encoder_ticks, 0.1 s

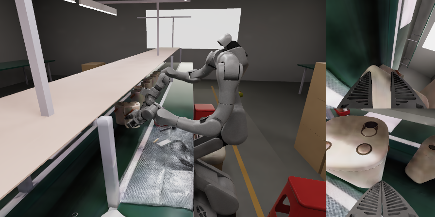R joints -43 -51 -32 -119 90 -64 -40, 564 -131 106, 55 26 -79, 44 -90 2, 0. L joints 70 4 2 -104 -121 22 56, 598 7 107, 62 -60 -50, 60 -4 80, 54. Camera 189 1217 665, 13 -93 -34, -99 -14 0
1554,1468,1684,698,3077,1317,1593,0,2846,2093,2073,870,667,2293,2681,54

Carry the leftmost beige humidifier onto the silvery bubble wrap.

1525,1461,1704,638,3142,1321,1530,0,2904,2102,2064,795,647,2293,2700,54
